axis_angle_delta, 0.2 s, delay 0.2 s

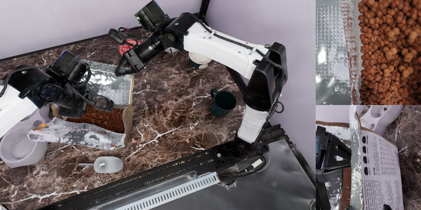R 321 -47 260, -4 85 -52, 65 -38 -66, 31. L 278 93 194, 24 -14 -96, -86 43 -28, 17. Camera -72 -34 790, 41 -15 -90, -32 -95 1

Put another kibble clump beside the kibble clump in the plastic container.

right position: -0.2 0.2 0.0; rotation: 0.01 -0.52 0.86 0.5
left position: 1.3 6.1 8.5; rotation: -0.44 0.12 0.89 1.3; gripper: 1.5
